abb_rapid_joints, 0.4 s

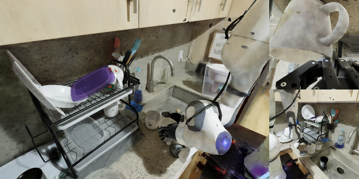R joints 4 10 28 -154 -116 132 149, 439 138 88, 74 -29 -61, 27 96 -12, 9. Camera 221 597 638, 57 -64 -52, -75 -66 -1
MoveAbsJ [3.5,10.3,27.5,-154.2,-115.6,131.6,149.2], vmax, fine, tool0;
g_MoveTo 9.3;

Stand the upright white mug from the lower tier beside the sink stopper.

MoveAbsJ [3.3,10.8,27.5,-153.6,-116.1,131.5,149.8], vmax, fine, tool0;
g_MoveTo 0.0;
